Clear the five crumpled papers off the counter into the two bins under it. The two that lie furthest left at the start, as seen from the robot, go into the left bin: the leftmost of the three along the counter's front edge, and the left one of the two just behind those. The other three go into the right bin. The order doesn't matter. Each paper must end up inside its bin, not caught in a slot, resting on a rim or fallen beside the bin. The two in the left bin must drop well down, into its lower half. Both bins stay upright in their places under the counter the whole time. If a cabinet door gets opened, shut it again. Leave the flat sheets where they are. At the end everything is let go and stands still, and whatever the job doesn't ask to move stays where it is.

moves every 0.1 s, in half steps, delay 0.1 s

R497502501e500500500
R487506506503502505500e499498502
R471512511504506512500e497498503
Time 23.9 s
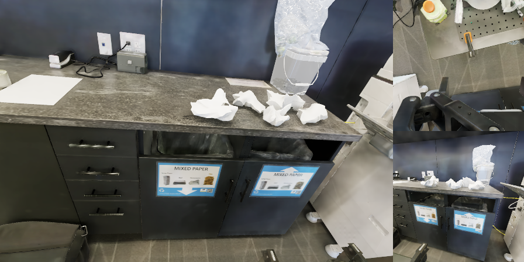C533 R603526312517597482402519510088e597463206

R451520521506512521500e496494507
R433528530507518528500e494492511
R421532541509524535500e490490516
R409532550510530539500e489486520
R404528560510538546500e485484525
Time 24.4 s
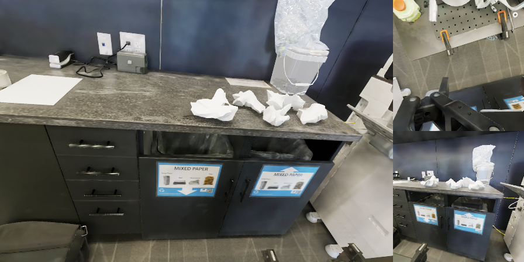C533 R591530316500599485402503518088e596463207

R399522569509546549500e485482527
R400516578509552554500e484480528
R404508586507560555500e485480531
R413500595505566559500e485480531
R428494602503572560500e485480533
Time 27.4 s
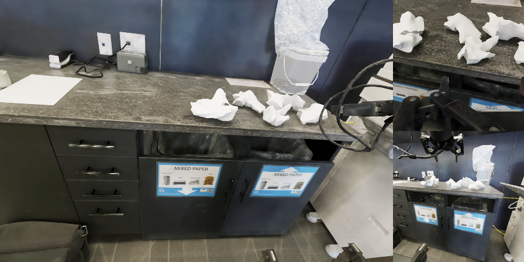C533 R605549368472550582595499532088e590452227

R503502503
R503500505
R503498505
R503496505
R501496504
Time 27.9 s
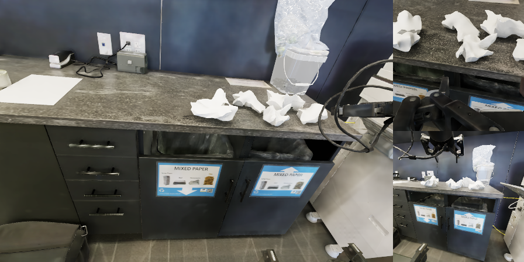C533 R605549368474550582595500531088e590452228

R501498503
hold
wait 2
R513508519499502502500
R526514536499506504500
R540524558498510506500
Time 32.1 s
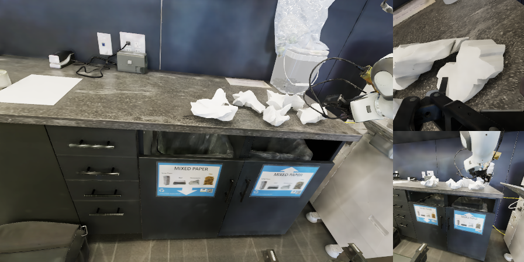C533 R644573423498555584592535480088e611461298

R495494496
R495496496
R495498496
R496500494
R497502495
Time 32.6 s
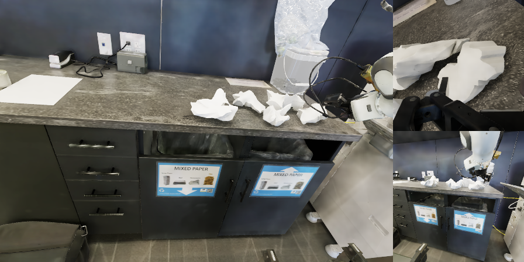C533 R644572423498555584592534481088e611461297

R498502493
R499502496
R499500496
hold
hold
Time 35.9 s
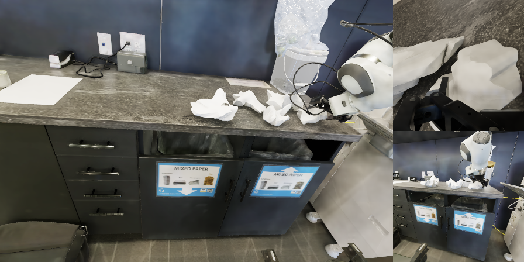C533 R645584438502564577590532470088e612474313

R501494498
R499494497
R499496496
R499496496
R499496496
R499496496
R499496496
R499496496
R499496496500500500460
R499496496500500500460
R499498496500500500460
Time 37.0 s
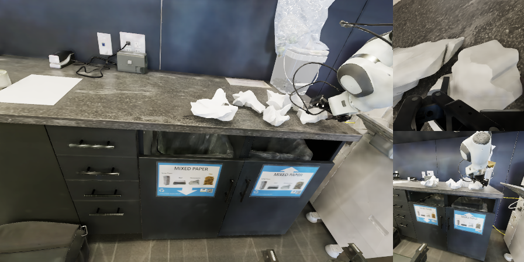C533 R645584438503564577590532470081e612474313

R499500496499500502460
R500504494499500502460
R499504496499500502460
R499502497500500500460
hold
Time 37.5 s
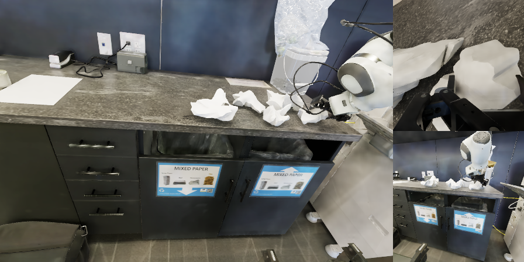C533 R645584438503564577589533469074e612474312

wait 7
R501488477501496498490
R503478453501492496490
R505470428503490497490
R509464410506488496490
R510458402508488496490
R506464426508490496490
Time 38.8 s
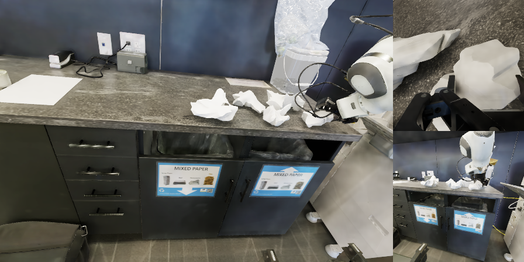C533 R646582428501565576591531472074e612468307

R500470424511492498490
R497478421514492496490
R497484408514494496490
R501484429512494496490
R500486426514496496490
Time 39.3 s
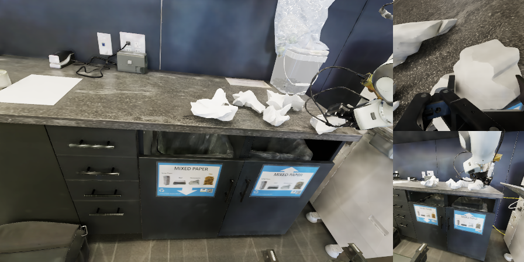C533 R646579413500561579592531477073e611460296

R498490425516496497490
R497496415516498497490
R501496433514498496490
R501502433514500496490
R500510432516500497490
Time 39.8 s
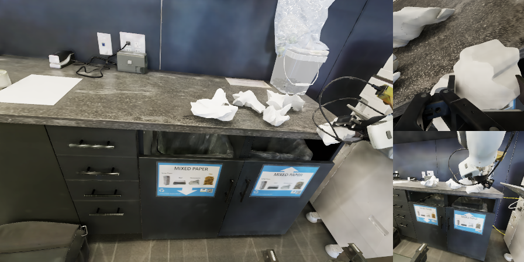C533 R645581399500556583593531480073e610455287

R498518430516500497490
R500536432516500497490
R499550441516500497490
R500542462514500496490
R499558485513500498490
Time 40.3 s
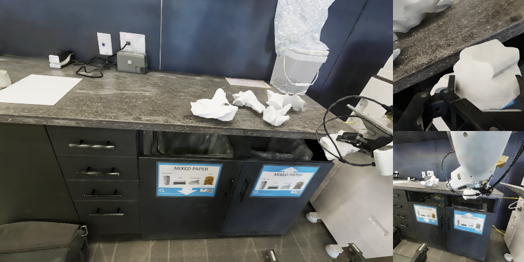C533 R643587385500549587593532482073e611454285

R498574506513498498490
R501572515511498499490
R502584532509498499490
R502588549511498499490
R502588564513496500490
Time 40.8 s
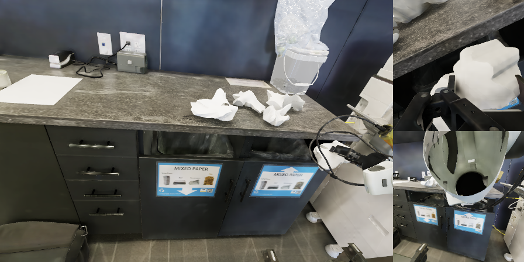C533 R641597383499542591593534485073e615459292

R497590579513494500490
R493592589515494501490
R493582584512494502490
R491578590514494503490
R489574595516494503490
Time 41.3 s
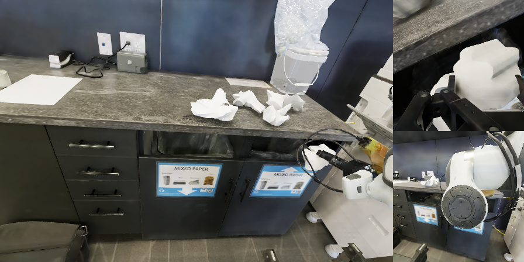C533 R638608393497534594593536490073e621471306

R490562585514496503490
R489560589515496505490
R486558597517494506490e536596555
R488548585516496503490e536586544
R488546591518496504490
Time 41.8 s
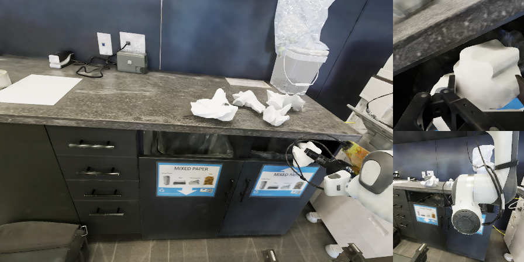C533 R635615406493525597592539496073e625483316

R491540596521496505490
R497534585517496506490
R495534591519496506490
R490532598521496507490e532594530
R492528586517496506490e532586524
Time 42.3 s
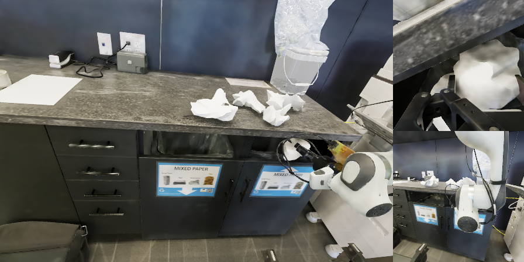C533 R632618419491515598591541502073e627493321

R491530588517496506490
R493528584516496503490
R491526582516496503490
R493524563514496503490
R494524555512496502490e524568510
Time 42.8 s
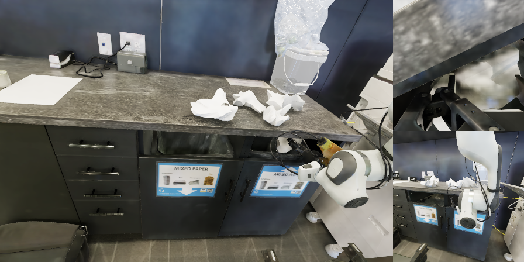C533 R630620433490507599590543507073e629503325

R494522549510496501490e525562506
R495520547508496501490
R498520544508496501490
R499520540506496500490
R496520537
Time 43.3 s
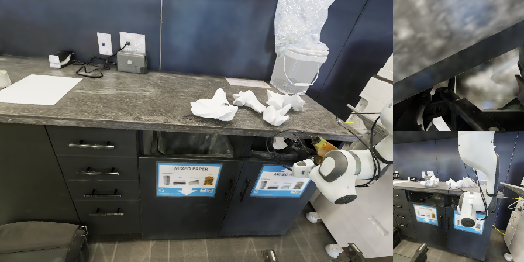C533 R629620439489502599589544509073e631509326

R497520535
R495522532504496499490e523546499
R496522530e524546498
R498522525
R504522518
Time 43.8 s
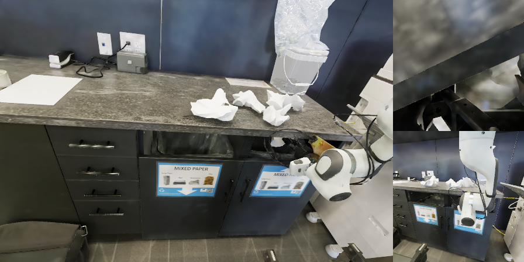C533 R628620443488499599589544511073e632512326

R504522514
R502520513
R502516511
R501510509
R500506506
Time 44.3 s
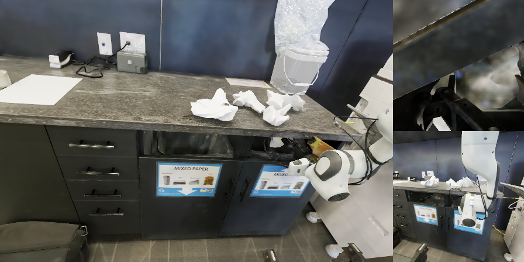C533 R628622445488499599589543512073e633516326

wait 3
R499496497
R499498497
R499498497
R499498497
R499498497
R499498497
R499498497
R499498497500500500517
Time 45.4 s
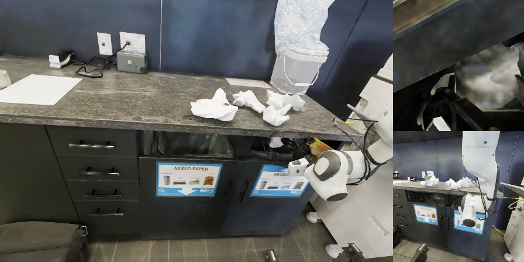C533 R628623445487498599589543512072e634517326

R499498497500500500517
R499498497500500500517
R499498497500500500510
R499498497
R499498497
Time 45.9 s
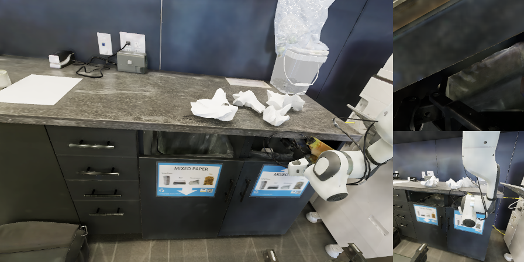C533 R628623445487498599589543512089e634517326

R499498497
R499496497
R501496498
R501496498
hold
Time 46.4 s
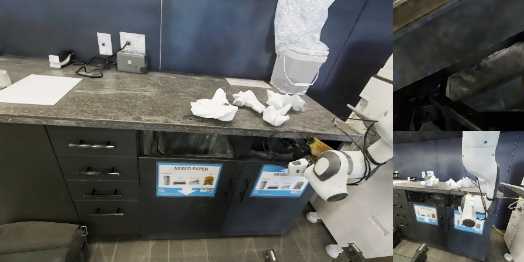C533 R628623445487499599589543512089e634517326

hold
hold
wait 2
R498498474497494497500
R496496450496488492500
R491486425496482488500
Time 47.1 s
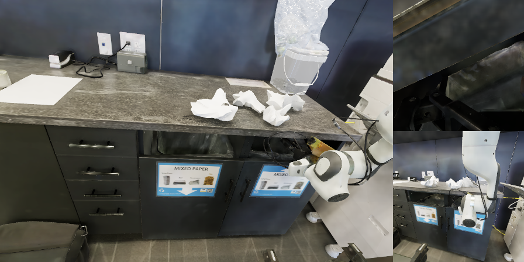C533 R628623444486500599589543513089e634516326

R490476410496478486500
R489470401496476486500
R487458401495476490500
R486448403494476492500
R484440404494476492500
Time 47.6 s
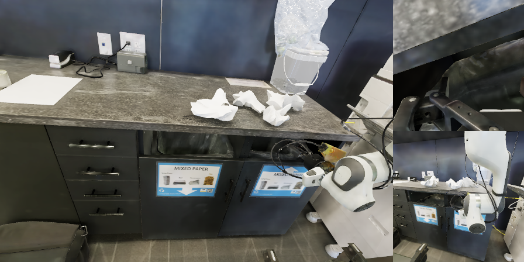C533 R627621428473505596590536524089e635506322

R486450430496482494500
R482434422492478497500
R477418412490472499500
R474392407485466501500
R478372410483464501500
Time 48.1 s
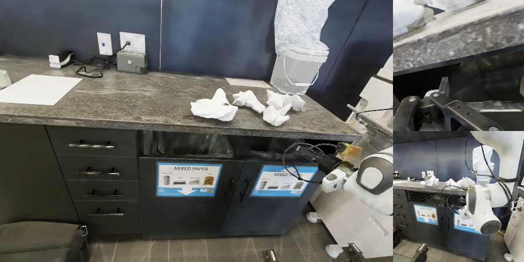C533 R624611413458511590587532536089e635491316

R476362435480464502500
R472364457478464503500
R468384494475464504500
R468404521475464504500
R467436548475466506500
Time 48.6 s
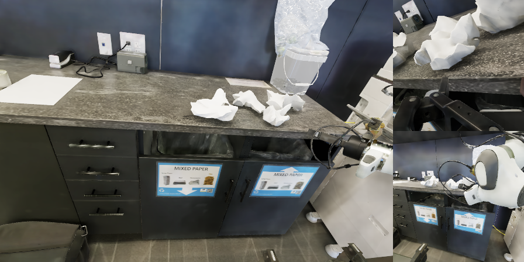C533 R620587404438518576576538553089e628472304

R471462566475468506500
R478484573475472506500
R488502559482482504500
R495512558484486503500
R499518554484488503500
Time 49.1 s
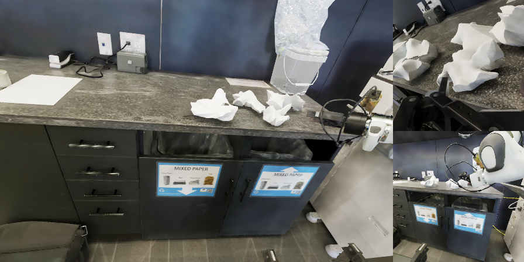C533 R614575411425523562564548560089e624469303

R499518552486488504500
R499516552486488504500
R499514548489490502500
R498514544491490503500
R499512542491490503500
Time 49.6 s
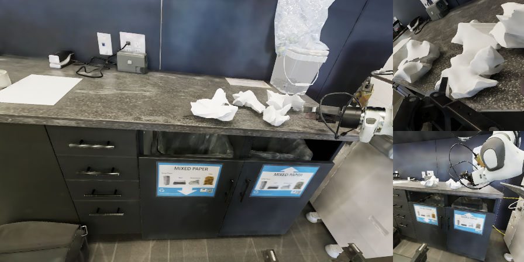C533 R612575416421526556560553560089e624472306

R499512540491490503500
R498510537492490504500
R500510532494492504500
R502512526496494505500
R503514522497496503500
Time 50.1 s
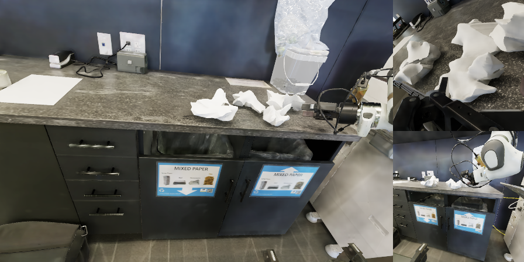C533 R612575419419528552558555560089e624474308

R502514520497496503500
R502512518497496503500
R502510518
R502508518
R503504516
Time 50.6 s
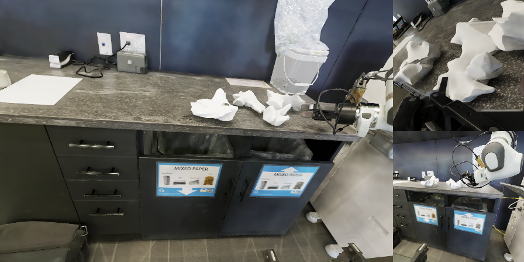C533 R612576420419528551557557560089e625475309

R501502511
R501498504
hold
R499496497
R499496497
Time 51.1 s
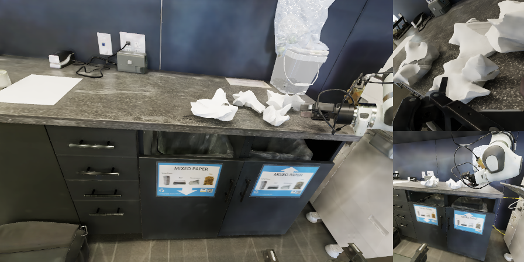C533 R612577422418527550556557560089e626477311

R499496497
R499496497
R499496497
R499496497
R499496497
R499496497
R477506511
R460514525
R451522534
R461524533
R469526536
R477526537
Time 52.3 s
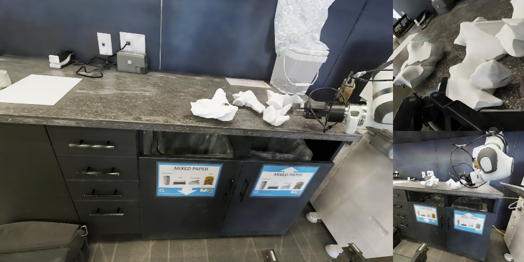C533 R604577424417527548554557562089e624478312

R483524539503506499500
R485524537503506499500
R488524534503506499500
R489522532503506499500
R492522531503506499500
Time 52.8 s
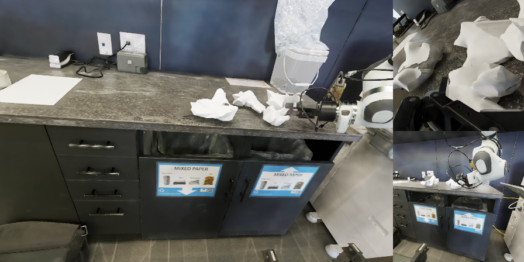C533 R599579427417527548554557562089e622479314

R492522531503506499500
R492522531503506499500
R495520528503506499500
R500518525503506499500
R505516523503506499500
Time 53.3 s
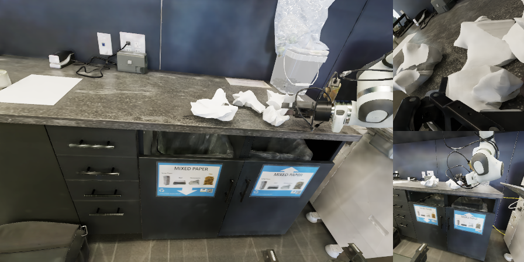C533 R597580429416527548554557562089e622480315

R508516522503508499500
R506516521501508498500
R506516521501506498500
R503514516
R502510513
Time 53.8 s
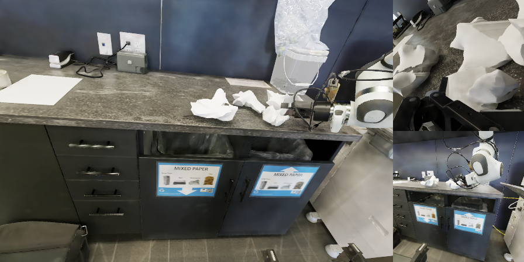C533 R597581430418528549555557560089e622481315

R502506507
hold
hold
hold
hold
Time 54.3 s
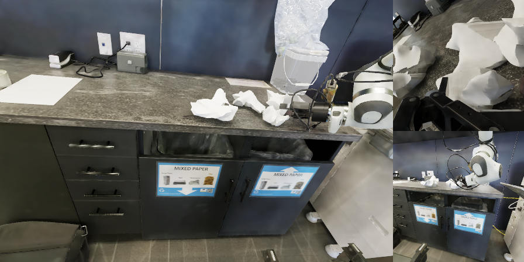C533 R597582432418528550556557560089e622482316

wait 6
R499498497500500500460
R499498497500500500460
R499498497500500500460
R499498497500500500460
R499498497500500500460
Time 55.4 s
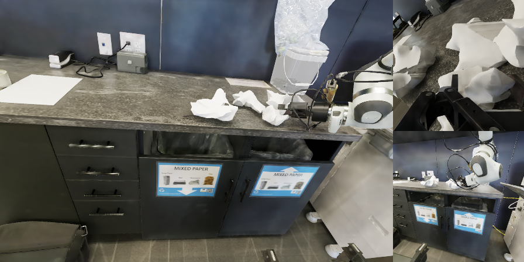C533 R598582432418528550556556561065e622482316

R499502496499500502460
R499502496499500502460
R499502496499500502460
R499502496
R499502496
R499502496
R499502496
R499502496
R499502496
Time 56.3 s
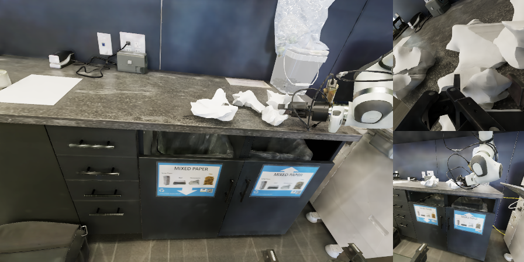C533 R598582432418527551556557560062e622482316

R499502496
R499502496
R499502497
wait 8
R506494477503502499490
R515484456507504498490
R524474430511506498490
R533466414514508496490
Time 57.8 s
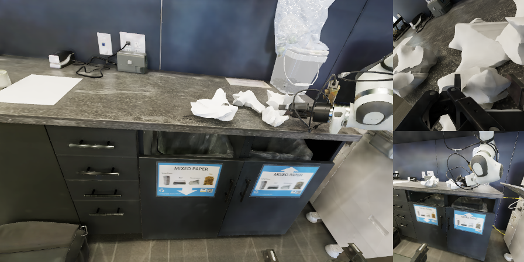C533 R598581429418526551556556561060e622480315

R538460407514510496490
R539462403516512495490
R537464403516512495460
R535470402516514495460
R536474407518514498460
